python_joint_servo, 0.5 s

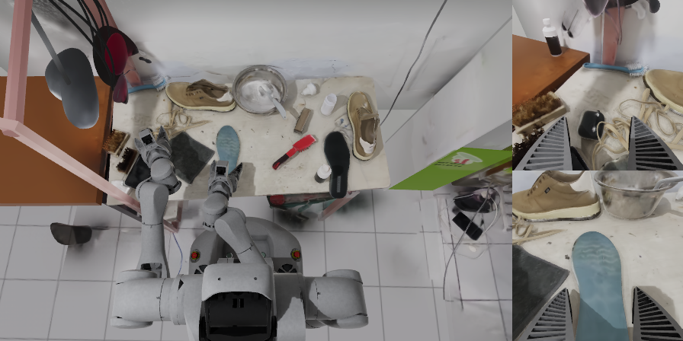R joints -64 16 -39 -109 16 -48 -58, 463 66 21, 70 -7 -71, -10 -100 0, 95. L joints 57 8 -3 -123 -43 56 54, 565 363 77, 69 38 -62, 48 -88 0, 95. Camera 44 -24 1302, 29 -2 -96, -1 -100 1
right.servo_j([-1.125, 0.284, -0.689, -1.895, 0.285, -0.836, -1.019])
right.gripper.move(0.095)
left.servo_j([0.994, 0.140, -0.052, -2.154, -0.749, 0.973, 0.938])
left.gripper.move(0.095)

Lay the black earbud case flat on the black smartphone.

right.servo_j([-1.202, 0.249, -0.694, -2.112, 0.247, -0.974, -0.985])
right.gripper.move(0.096)
left.servo_j([0.847, 0.015, -0.118, -2.022, -0.714, 1.049, 1.010])
